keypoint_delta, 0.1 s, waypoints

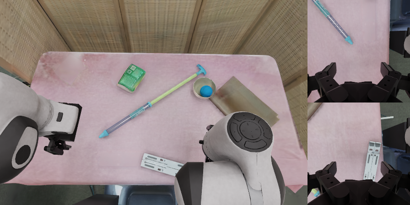R 181 605 53, 8 100 -1, -13 0 -99, 85. L -268 561 109, 0 100 -1, -7 -1 -100, 85. Camera 856, 0 94 35, 100 0 0

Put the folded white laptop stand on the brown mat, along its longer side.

R471540490497500500499500500
